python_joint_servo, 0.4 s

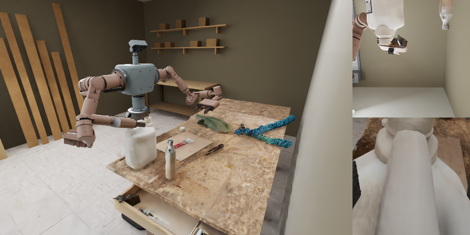R joints -79 58 129 -103 111 124 -63, 335 -330 265, 8 92 -38, 99 -4 13, 70. L joints -123 -68 109 -77 -108 85 -103, 471 195 230, -8 -98 -17, 100 -8 1, 82. Camera 1063 -1011 662, -53 78 -34, 83 56 0
right.servo_j([-1.387, 1.009, 2.251, -1.806, 1.943, 2.159, -1.095])
right.gripper.move(0.070)
left.servo_j([-2.138, -1.184, 1.908, -1.343, -1.884, 1.476, -1.801])
left.gripper.move(0.082)

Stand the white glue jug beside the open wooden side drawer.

right.servo_j([-1.351, 0.943, 2.276, -1.748, 1.999, 2.196, -1.071])
right.gripper.move(0.071)
